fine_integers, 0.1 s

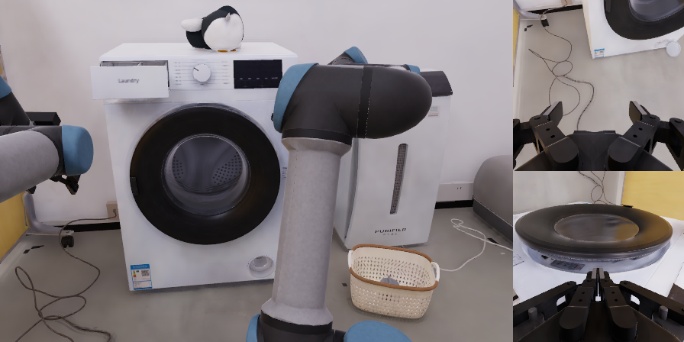R 771 -235 675, 38 69 -62, 1 67 74, 1. L 431 322 623, 49 -9 -87, -18 -98 0, 85. Camera -414 0 991, 91 -13 -38, -14 -99 0
77109,-23494,67549,2341,25424,11326,118,43056,32215,62265,29815,-2649,8026,8486

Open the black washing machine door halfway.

77870,-22735,66798,2316,25444,11293,44,43068,32220,62285,29816,-2654,8021,8492
